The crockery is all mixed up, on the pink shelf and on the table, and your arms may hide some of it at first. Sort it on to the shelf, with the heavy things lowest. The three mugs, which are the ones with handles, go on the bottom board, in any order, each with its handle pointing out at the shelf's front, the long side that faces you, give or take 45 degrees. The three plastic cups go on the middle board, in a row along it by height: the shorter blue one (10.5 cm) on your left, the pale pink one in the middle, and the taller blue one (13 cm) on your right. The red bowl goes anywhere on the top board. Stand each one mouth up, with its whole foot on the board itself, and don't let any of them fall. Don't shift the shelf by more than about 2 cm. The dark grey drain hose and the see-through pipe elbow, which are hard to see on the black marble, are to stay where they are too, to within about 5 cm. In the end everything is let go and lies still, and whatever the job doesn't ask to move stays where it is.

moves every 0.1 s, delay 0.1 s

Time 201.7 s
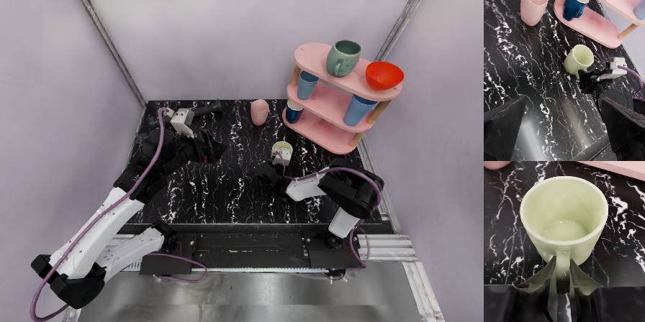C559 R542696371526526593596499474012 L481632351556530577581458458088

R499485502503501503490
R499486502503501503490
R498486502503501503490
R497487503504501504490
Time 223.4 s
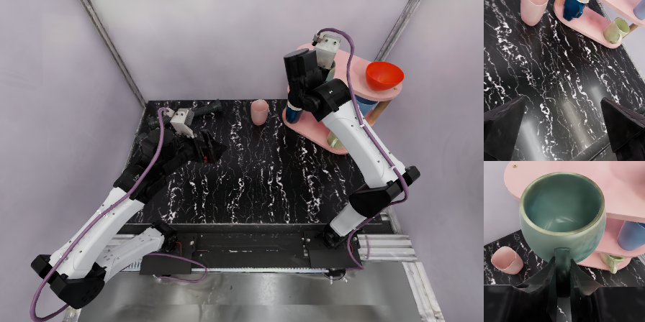C559 R558610392544526586589503454012 L481632351556530577581458458088

R503535485502506500490
R507540486502507500490
R508527488502506499490
R508527490503506499490
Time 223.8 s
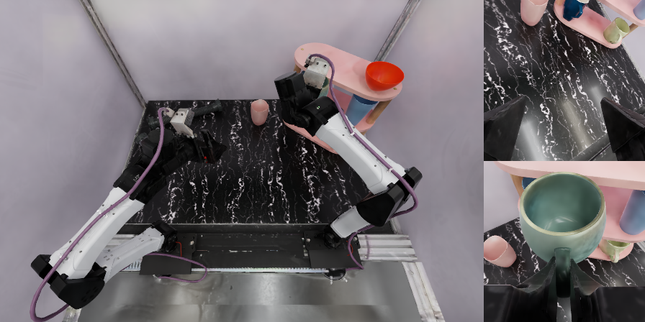C559 R558623389547527584587502451012 L481632351556530577581458458088

R508529490503506499490
R510539488502506499490
R509530489501505498490
R508531490501505498490
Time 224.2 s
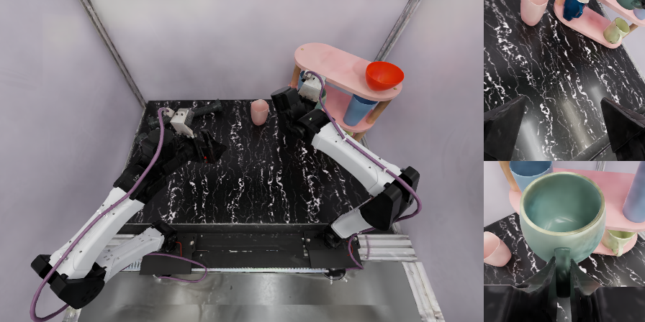C559 R558634388549527583585503448012 L481632351556530577581458458088

R508531491502506498490
R509540489502506498490
R509533489500505497490
R508533490500506497490
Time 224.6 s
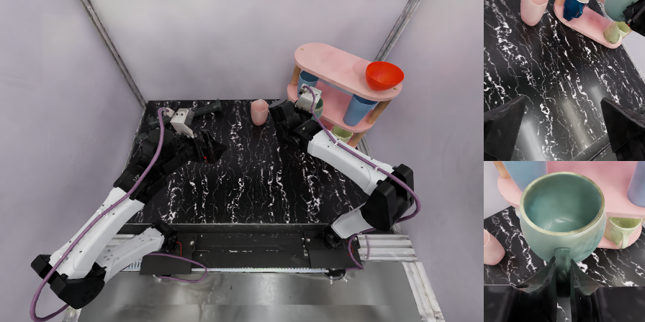C559 R559645388551527582584504446012 L481632351556530577581458458088

R508533491501506498490
R508533491501506497490
R507538492498505495490
R505535494498505495490
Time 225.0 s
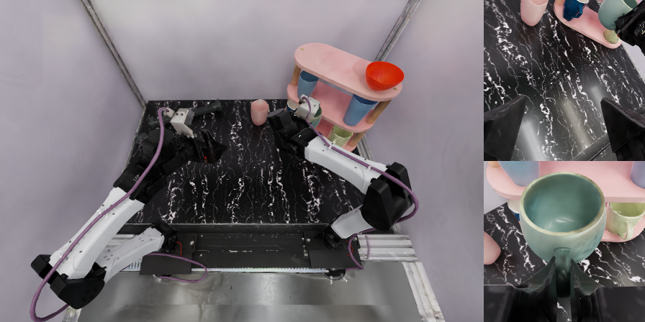C559 R559653387553526581582507443012 L481632351556530577581458458088

R502536496498504495490
R500540495497504494490
R501547492497504493490
R502551489497504493490
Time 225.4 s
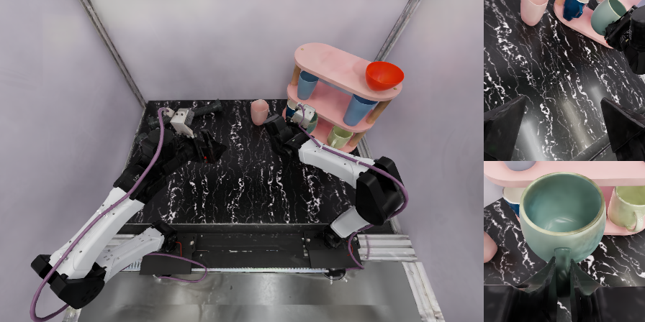C559 R558662388554526580581509442012 L481632351556530577581458458088

R505546486497504493490
R509541487498504494490
R510534490499505494490
R512526490499505494490
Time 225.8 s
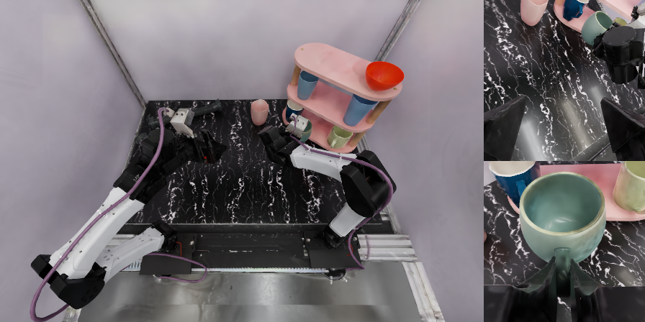C559 R556674387555528579581508442012 L481632351556530577581458458088

R516521495498504493490
R520516497498504492490
R520512497498503492490
R521511498496503491490
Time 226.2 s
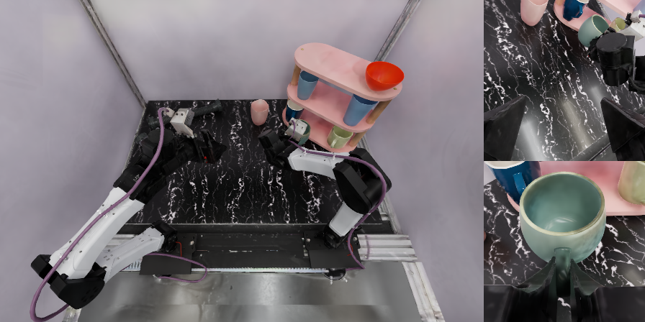C559 R556678389555526580580511441012 L481632351556530577581458458088

R522511497495503491490
R522511497494503491490
R521513497493502491490
R520514497492502491490
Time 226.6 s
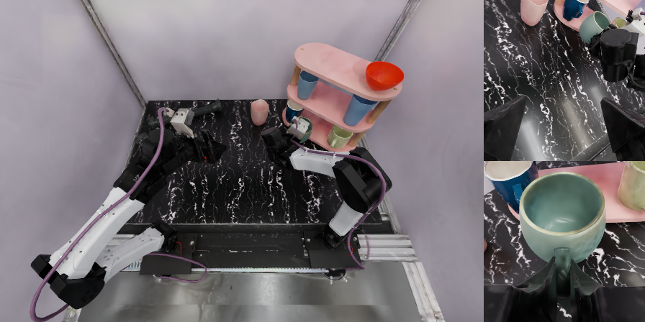C559 R558677391556524579579513440012 L481632351556530577581458458088

R519515497492501491490
R517516494492501492490
R514516492492500493490
R511516491491500493490
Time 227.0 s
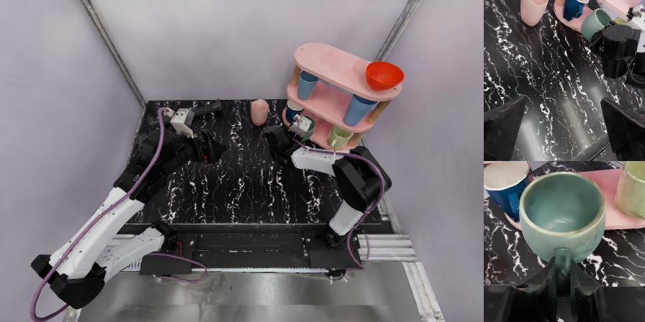C559 R561677393558522579578512439012 L481632351556530577581458458088

R510516490491500493490
R510516490491500493490
R510516490491500493490
R510516491492500494490
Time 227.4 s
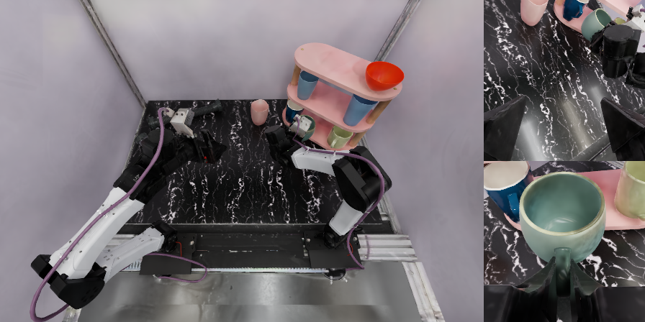C559 R561677393558522579579511439012 L481632351556530577581458458088

R508513492493500495490
R505508495495500497490
R501502498
hold
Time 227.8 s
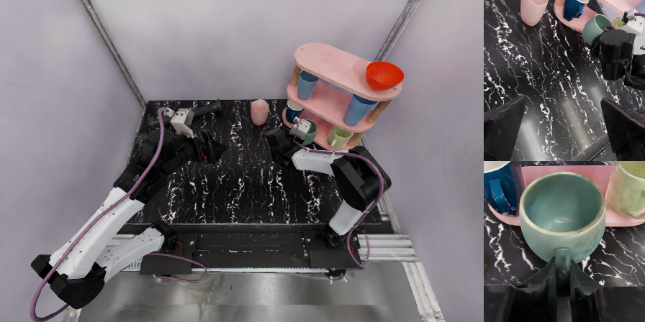C559 R564681391559525577579503439012 L481632351556530577581458458088

R499498501
R499497501
R499497502
R499497502
R499497502
R499497502
R499497502
R499497502
R503497506
R507497511
R511497515
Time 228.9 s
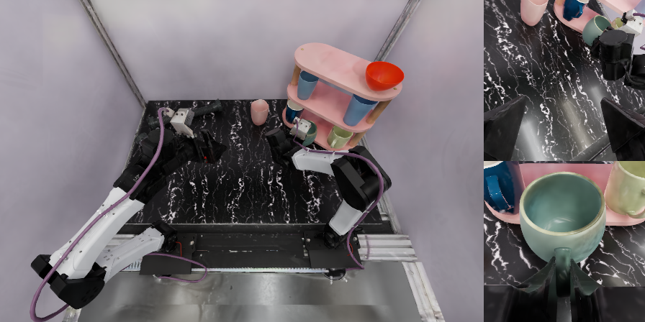C559 R564682391559525577579502439012 L481632351556530577581458458088

R512498518502499500490
R515498524
R518499529
R523499534
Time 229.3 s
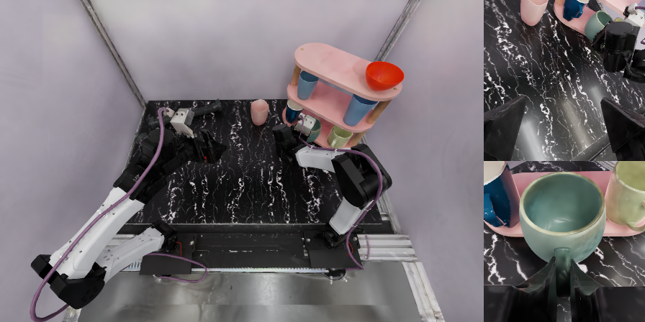C559 R570681396560525576578503437012 L481632351556530577581458458088

R524497537502497499490
R512494530503496500490
R507495528504496500490
R504497526503495500490
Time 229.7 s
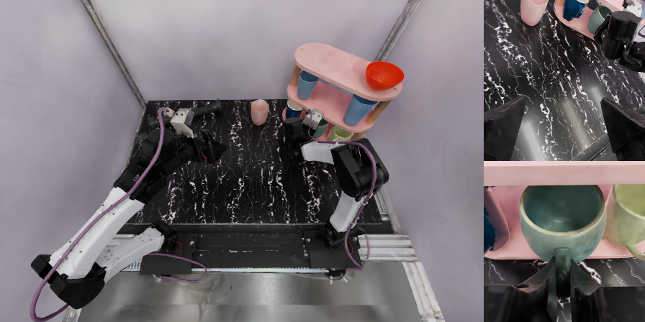C559 R579683404562525574577501436012 L481632351556530577581458458088

R503497524503496501490
R504503520503497501490
R502505515503497501490
R498507513504497501490
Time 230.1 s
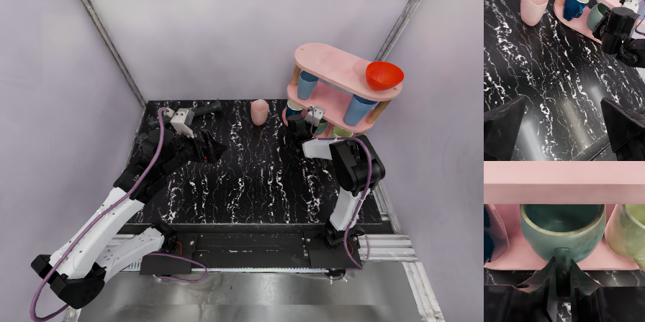C559 R582685408561525575577500437012 L481632351556530577581458458088

R497506512504497501490
R497504509504497501490
R498503507503497501490
R498503506502497501490
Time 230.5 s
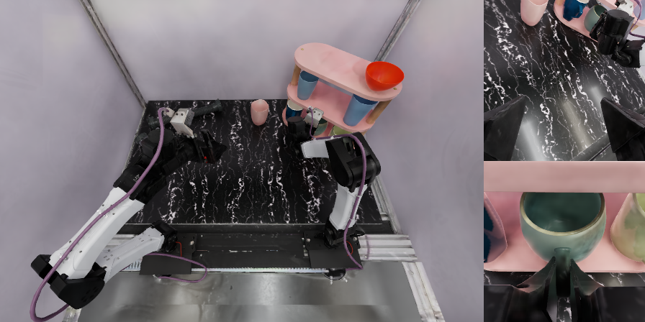C559 R582688410561525575578500437012 L481632351556530577581458458088

R498506504
R498509503
R497507502
R498507501
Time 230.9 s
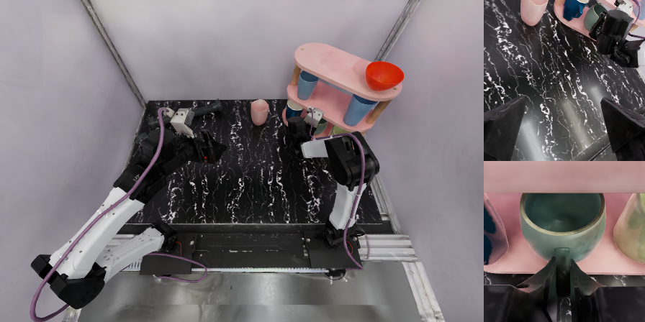C559 R582689411560525576578502438012 L481632351556530577581458458088

R498506500
R498506500
R498506500
R498506499
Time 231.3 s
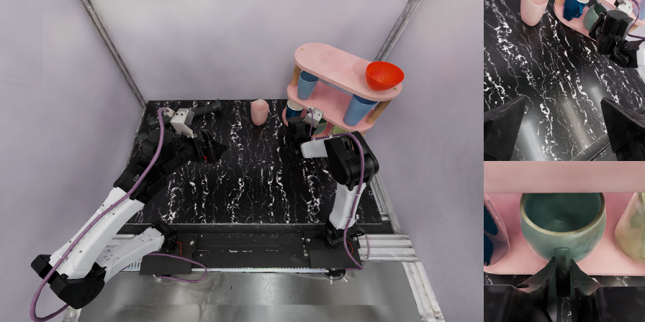C559 R582689411560524576578502438012 L481632351556530577581458458088

R498506499
R499506499
R499506499
R499505499
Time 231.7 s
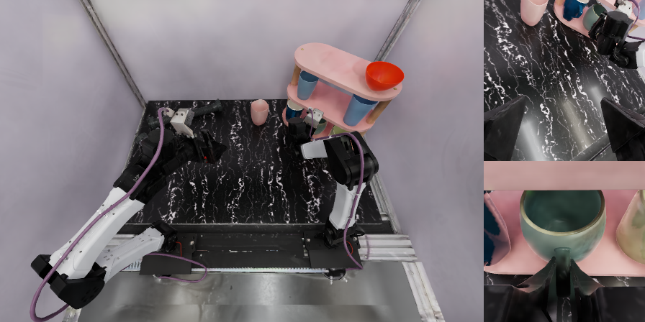C559 R582689412559523577579503438012 L481632351556530577581458458088

R499505499
R499505499
R499505499
R499505499
R499505498
R500505498
R500505498
R500504498
R500504498498500499528
R500504498498500499528
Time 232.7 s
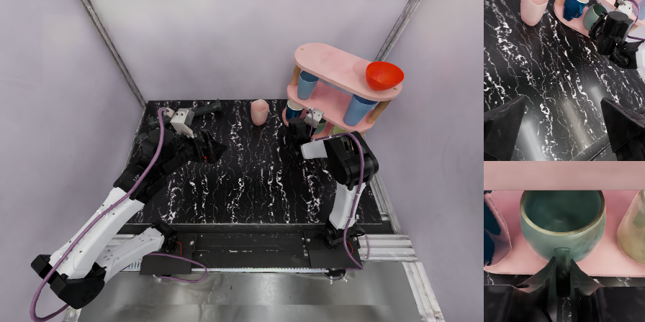C559 R581689412559523578579503439013 L481632351556530577581458458088

R500504498498501499525
R501497500
R500491502503502500500
R500489503504502501500
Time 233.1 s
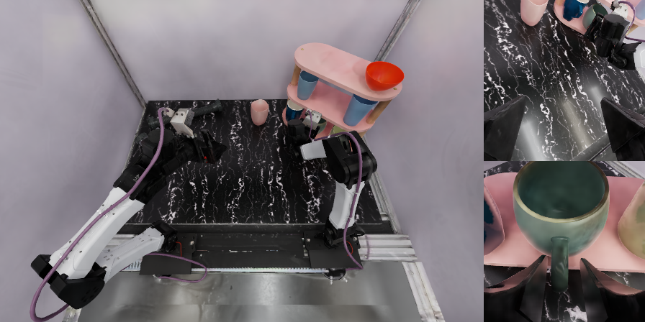C559 R581693411558527577580499440039 L481632351556530577581458458088

R500489503504501501500
R501489503504502501500
R500490503503501500500
R500490503503501500500
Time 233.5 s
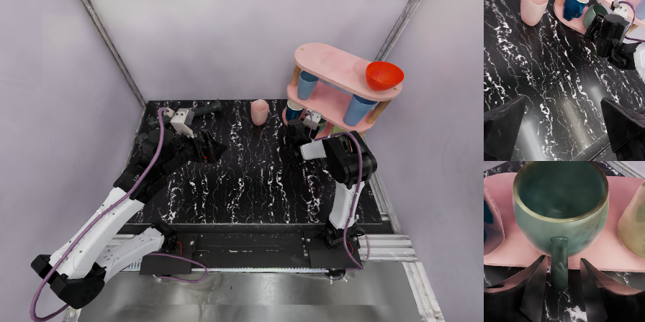C559 R582693411558527577580499440039 L481632351556530577581458458088

R500490503503501500500
R500492502
R500493502
R500495501
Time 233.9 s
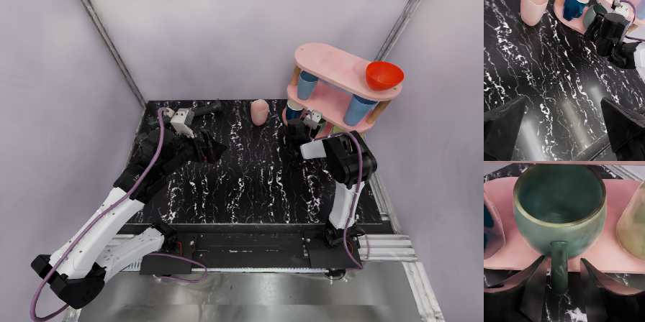C559 R582692411559526576579500439039 L481632351556530577581458458088

R500495501
R499495501
R499496501
R499498500
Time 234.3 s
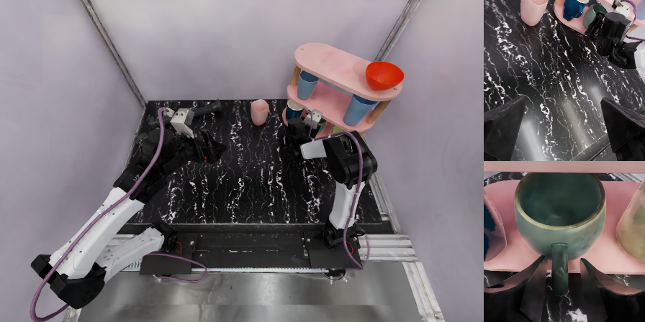C559 R582691411559525576579501438039 L481632351556530577581458458088

hold
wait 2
R496501494
R491500489
R485500481
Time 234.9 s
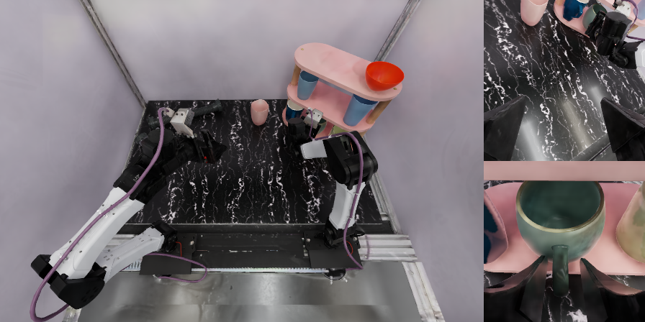C559 R582690411560524577579502438039 L481632351556530577581458458088

R478502472
R475508469497499500500
R476511469496500499500
R471515481497500498500
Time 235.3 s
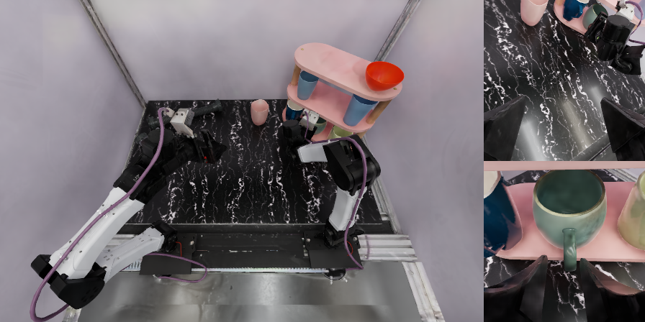C559 R574686407558522579580505440039 L481632351556530577581458458088

R466518490497500496500
R471519495497500496500
R469522503498499495510
R469526507497499494510
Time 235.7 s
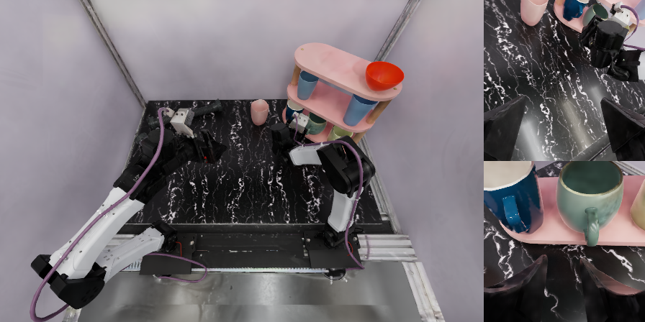C559 R564685405556519580581507442040 L481632351556530577581458458088

R463526511498498494508
R468523509499498495500
R467520509500498494519
R468520510500498493519
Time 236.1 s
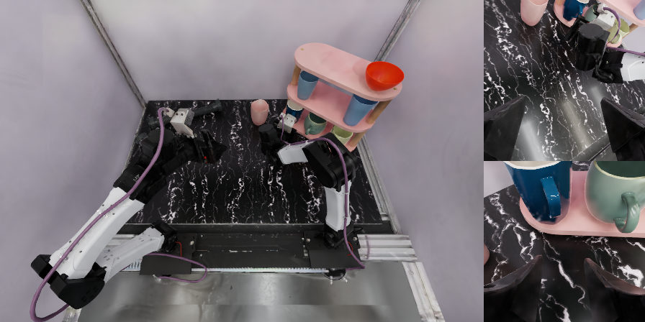C559 R553688409555516582582507444051 L481632351556530577581458458088

R462521514500497493513
R468522510499497493500
R467522509499497493515
R466522510499497492516
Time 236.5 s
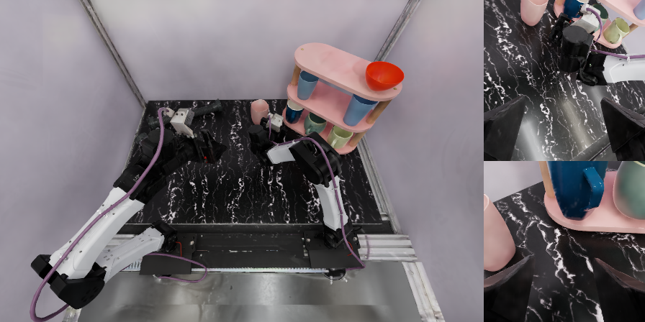C559 R543689413553511584584508446068 L481632351556530577581458458088

R460522514500497492512
R467523509499497492500
R466524507498497492505
R466524508498497492505
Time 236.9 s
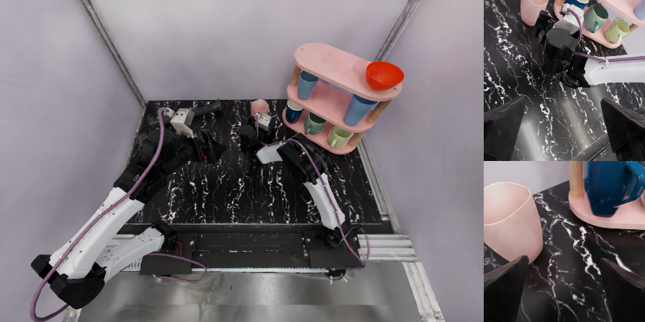C559 R531690418551505586585508449083 L481632351556530577581458458088

R462523511499496492500
R462525511498496492500
R467527508497496491500
R475526506497497492500
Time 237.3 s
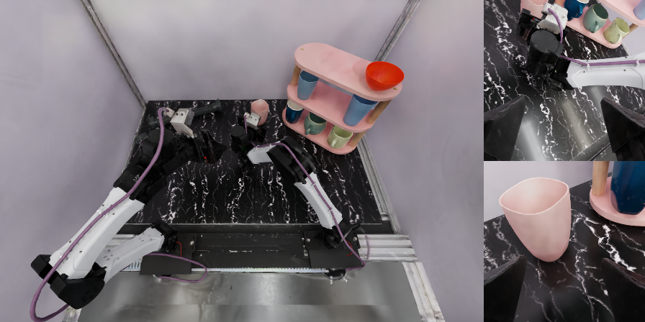C559 R519691422550501587586509451087 L481632351556530577581458458088

R486524509496497492500
R494524510495497493500
R498524509495497493500
R501524509495497493500
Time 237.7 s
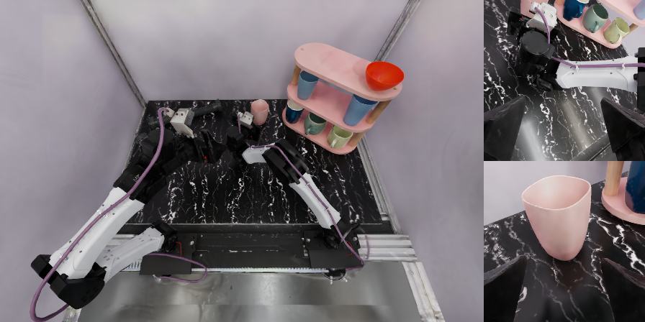C559 R514691425549498587587509451087 L481632351556530577581458458088

R502527509494497493500
R505528510494497493500
R507527512494497493500
R507527512494497493500
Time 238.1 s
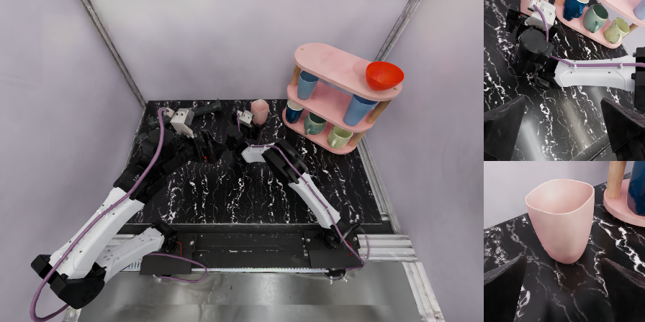C559 R515690427550498587587509451087 L481632351556530577581458458088

R505528513494496493500
R503529510493496493500
R501529508493495493500
R500529505493496493500
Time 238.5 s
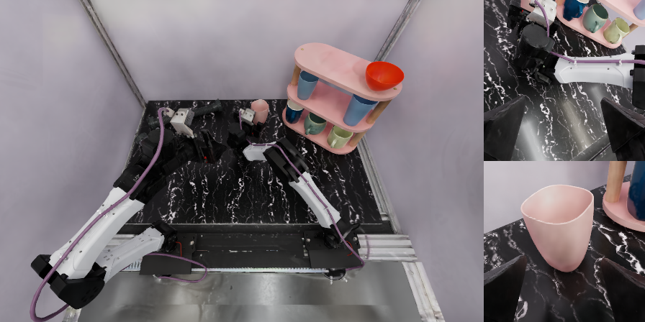C559 R517690429550497586586510450087 L481632351556530577581458458088

R499529504493496493500
R499528504493496494500
R500529504493496493500
R500528503493496494500
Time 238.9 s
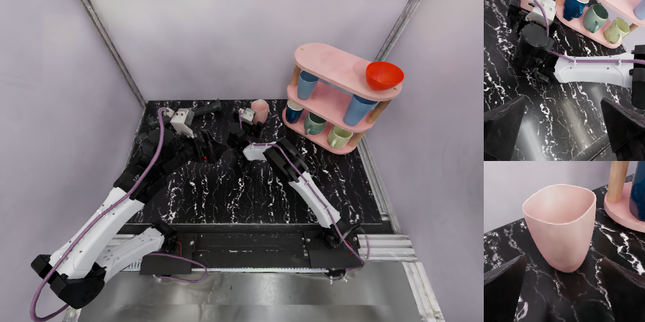C559 R516691430549498587587508451087 L481632351556530577581458458088

R501519502496497496500
R501508501498499498500
hold
R500497499
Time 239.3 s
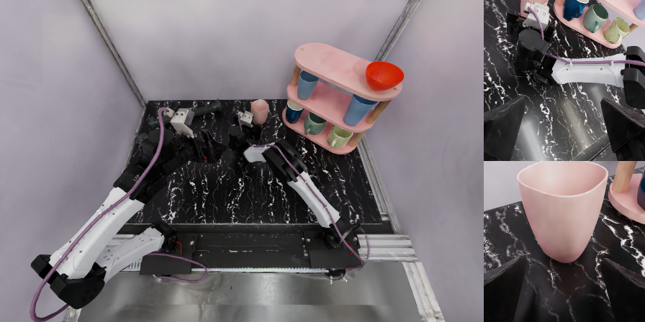C559 R517698431547500588588501453087 L481632351556530577581458458088

R500497499
R500497499
R500497499
R500497499
R500497499
R500497499
R499497500
R499497500
R503499506
R506501512
R510503519
R513507524
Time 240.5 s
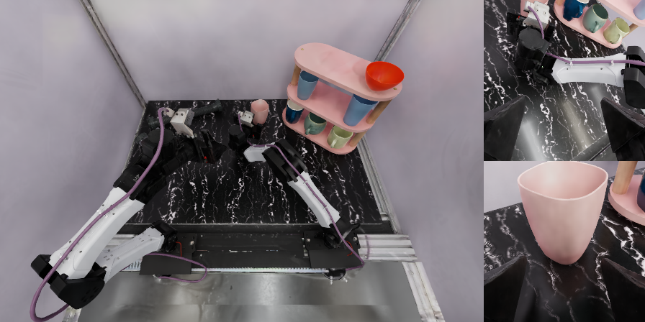C559 R517697432547499588588502453087 L481632351556530577581458458088

R515514525
R514518524497499498500
R508517516497498497500
R506514515497497498500
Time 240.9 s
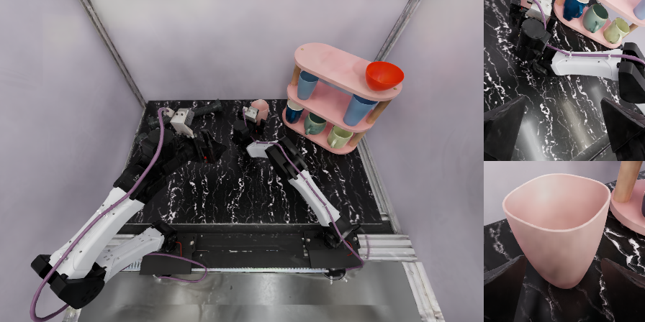C559 R522698439549498587587504451087 L481632351556530577581458458088

R504512514498497498500
R504511514498498498500
R504511511498499498500
R504512507497499498500
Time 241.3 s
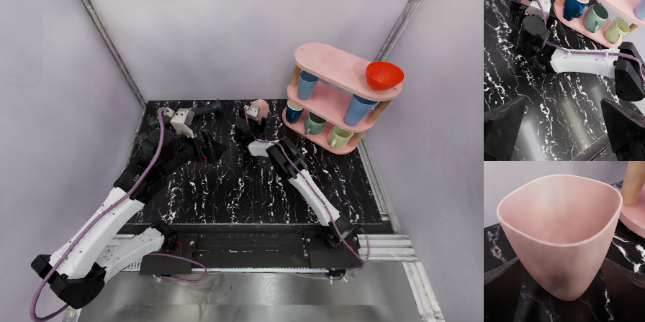C559 R522699442548498588588504452087 L481632351556530577581458458088

R502511504497499498500
R500509503497498498500
R500508502498499499500
R500508502
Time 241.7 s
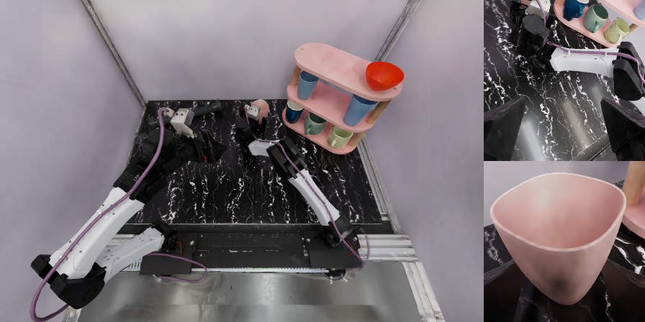C559 R523700443548499588588503452087 L481632351556530577581458458088

R501507502
R501506502
R501504501499500500472
R501501501500500500472
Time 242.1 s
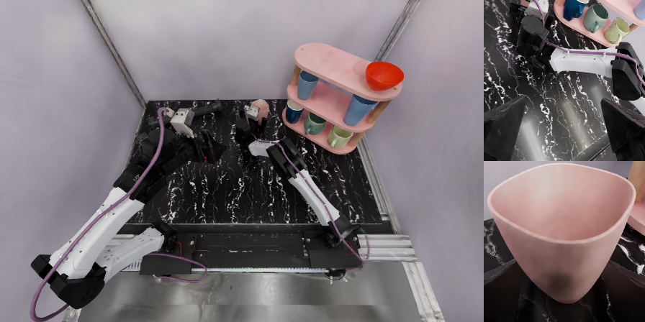C559 R523702443547500588588501453084 L481632351556530577581458458088

R500498500500500500479
R500498500501500501482
R500498500501500501482
R500498500501500501482
R500490500
R500482500
R500483500
R500483500
R500483500
R500483500
R500483500
R500483500
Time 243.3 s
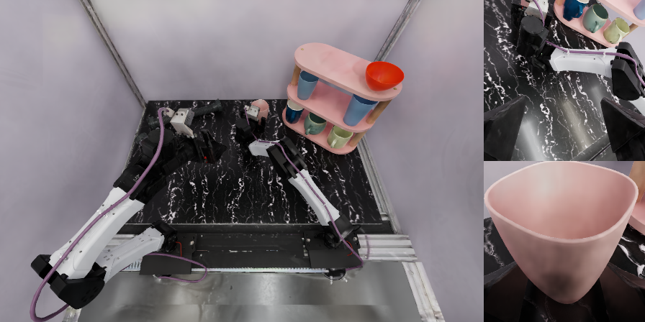C559 R523702443547500588588500453078 L481632351556530577581458458088

R500484500
R500484500
R499485500
R499489500
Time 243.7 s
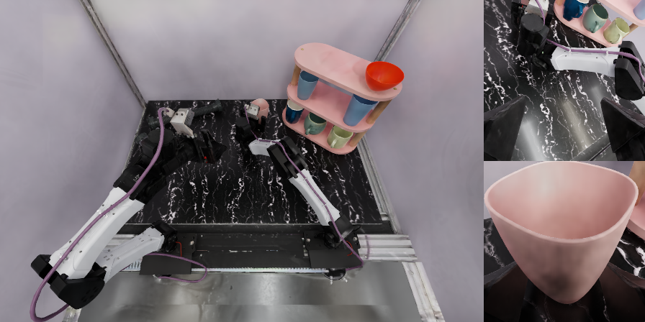C559 R524700443547501588588499453078 L481632351556530577581458458088

R500495500
hold
R500503500
R500502500
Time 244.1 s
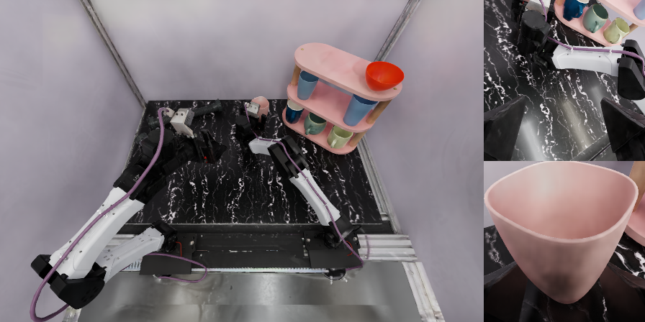C559 R523697443547500588588501453078 L481632351556530577581458458088

hold
R500502500
R500502500
R500503500
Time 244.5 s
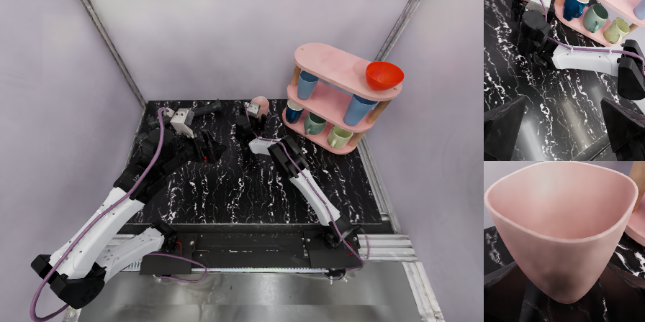C559 R523697443547500588588501453078 L481632351556530577581458458088

R500503500
R500504500
R500504500
R505496494
R510489489499501499490
R519476477499502499490
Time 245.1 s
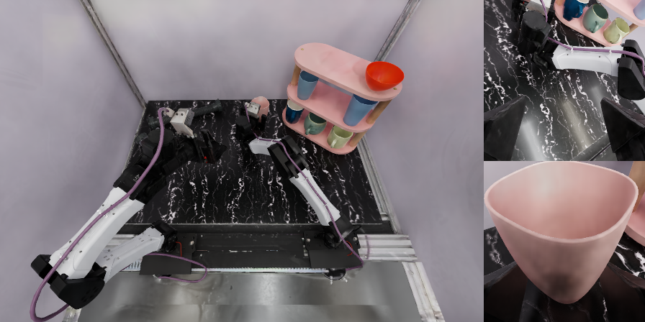C559 R524698443547500588588501453078 L481632351556530577581458458088

R523455471501503501490
R527437463505504503490
R529429459507505505490
R532435455507506504490
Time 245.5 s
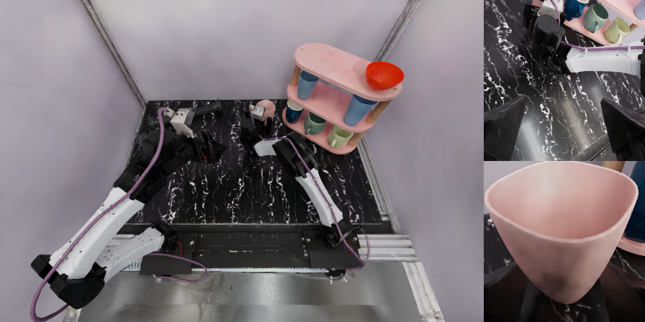C559 R530695434547503588588495453078 L481632351556530577581458458088

R534446452504507503490
R536454453502507502490
R537458454501507501490
R539457455501507500490
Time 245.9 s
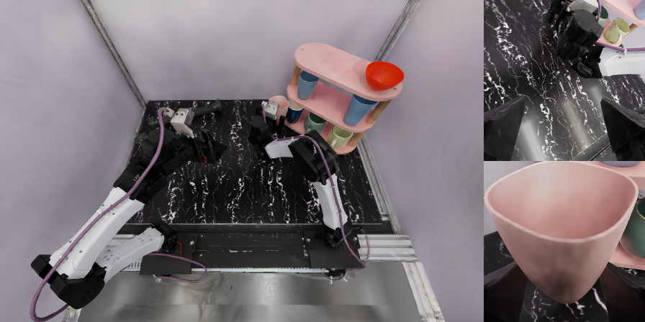C559 R542674419552500586586501448078 L481632351556530577581458458088

R542459457500507500490
R545462457499507499490
R546464456498507498490
R542470457497506498490
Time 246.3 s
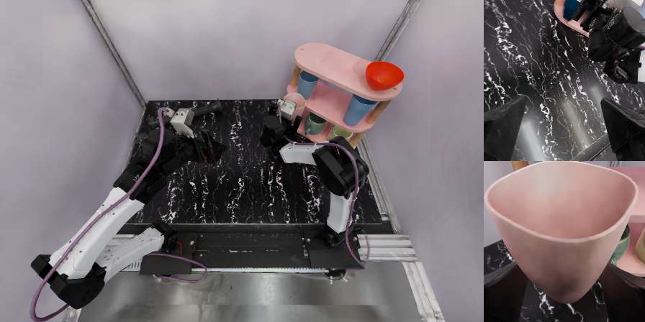C559 R555659407556498583583505444078 L481632351556530577581458458088

R537476460495505497490
R531485468494504496490
R528493476493503496490
R524503489493503495490
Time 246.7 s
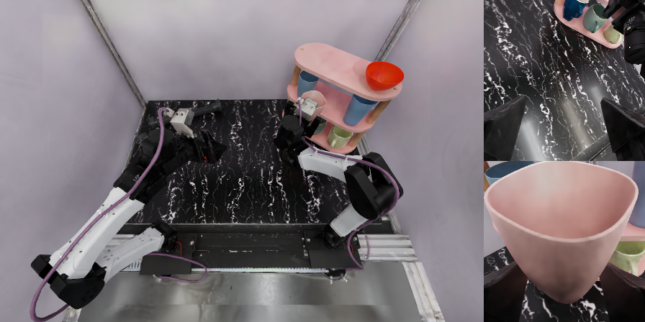C559 R566646396560497580580509441078 L481632351556530577581458458088

R519509499492502495490
R513513504493501495490
R508513506493499495490
R504512508494498496490
